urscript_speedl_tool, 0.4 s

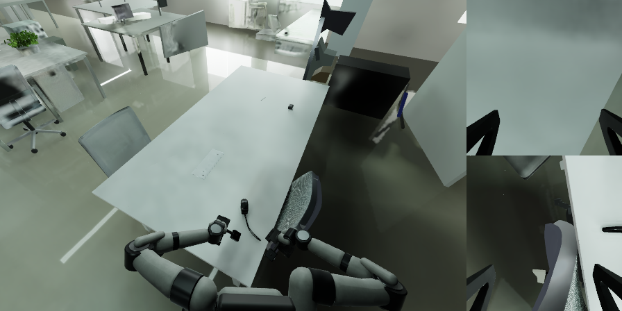R 244 1063 344, -1 100 -2, -74 0 67, 89. L -63 1052 411, -9 99 13, -38 8 -92, 89. Camera 1185, 1 74 68, 100 -1 0

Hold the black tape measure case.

speedl(in_tool([0.000, 0.000, 0.000, 0.00, 0.00, 0.00]), a=5) # right
rq_move(3) # right
speedl(in_tool([0.047, -0.118, -0.004, 0.19, -0.20, 0.65]), a=5) # left
rq_move(0) # left
